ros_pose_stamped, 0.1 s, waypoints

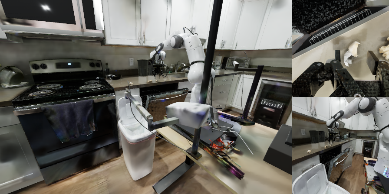R 659 -137 50, -1 0 -100, 58 81 -1, 47. Camera -461 827 323, 77 -54 -34, -58 -82 0
pose: {position: {x: 0.6589, y: -0.1372, z: 0.0499}, orientation: {x: -0.306, y: -0.952, z: 0.001, w: 0.005}}
gripper: {position: 0.0469}

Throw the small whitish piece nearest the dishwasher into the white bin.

pose: {position: {x: 0.6617, y: -0.1332, z: 0.0249}, orientation: {x: -0.296, y: -0.955, z: -0.002, w: 0.001}}
gripper: {position: 0.0470}
